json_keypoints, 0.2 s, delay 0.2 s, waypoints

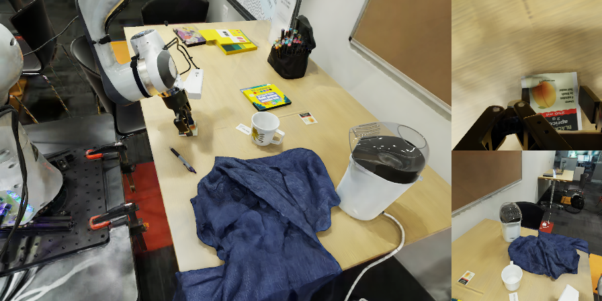R 437 197 19, 33 -12 -94, -37 -93 -1, 56. Camera 250 -470 649, 31 61 -73, 93 -37 9
{"arm": {"points": [397.9, 211.7, 131.8, 451.0, 232.6, 19.6, 423.0, 162.0, 18.9]}}

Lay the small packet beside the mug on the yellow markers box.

{"arm": {"points": [481.4, 230.0, 162.1, 525.7, 234.9, 49.3, 515.3, 201.1, 49.3]}}
